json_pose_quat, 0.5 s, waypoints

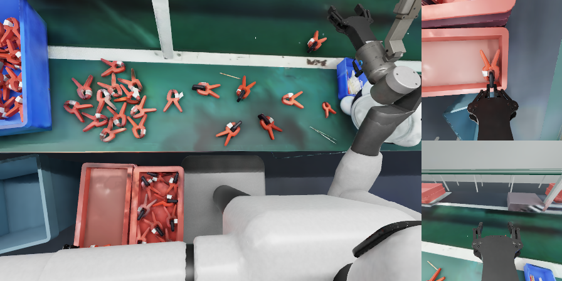R 570 -232 226, 95 14 -27, 14 -99 0, 72. L -139 577 -117, -2 -17 -98, -100 9 1, 10. Camera 150 195 718, 13 -10 -99, -2 -99 10
{"right": {"position": [0.570, -0.232, 0.226], "rotation": [0.043, -0.794, -0.056, -0.604], "gripper": 0.072}, "left": {"position": [-0.139, 0.577, -0.117], "rotation": [0.068, 0.671, -0.736, 0.057], "gripper": 0.010}}

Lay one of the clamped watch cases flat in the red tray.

{"left": {"position": [-0.133, 0.576, -0.135], "rotation": [0.066, 0.669, -0.738, 0.058], "gripper": 0.000}}
